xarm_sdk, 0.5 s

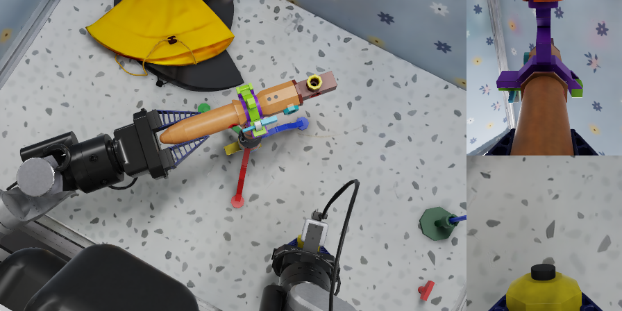R 303 -208 119, 53 12 -84, 28 -96 3, 45. L 373 65 306, 74 -67 6, 67 74 1, 40. Camera 191 -101 1317, 16 9 -98, 48 -87 0
right.set_servo_cartesian([303.5, -208.1, 118.8, 177.8, -33.2, 17.2])
right.set_gripper_position(373)
left.set_servo_cartesian([373.3, 64.9, 305.6, 6.2, 86.8, -35.9])
left.set_gripper_position(328)

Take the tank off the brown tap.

right.set_servo_cartesian([279.8, -223.9, 76.7, 179.1, -20.6, 18.8])
right.set_gripper_position(0)
left.set_servo_cartesian([373.2, 64.9, 305.7, 5.7, 86.7, -36.5])
left.set_gripper_position(0)
